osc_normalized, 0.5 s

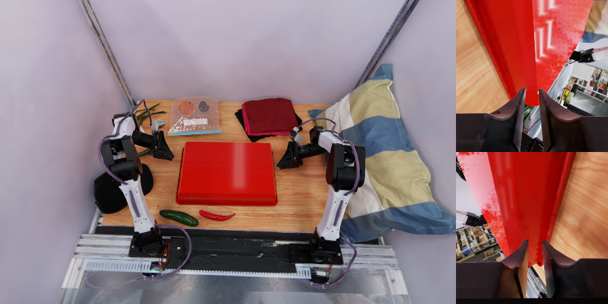R 360 -194 57, 2 84 -55, 6 -55 -83, 18. L 357 288 109, 4 -84 -53, -5 -53 84, 19. Camera -166 32 995, 53 1 -85, 3 -100 1

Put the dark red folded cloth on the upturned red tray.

[0.001, -0.004, 0.004, 0.000, 0.000, 0.000, 0.57, -0.002, -0.002, -0.002, 0.001, 0.007, 0.001, 0.58]
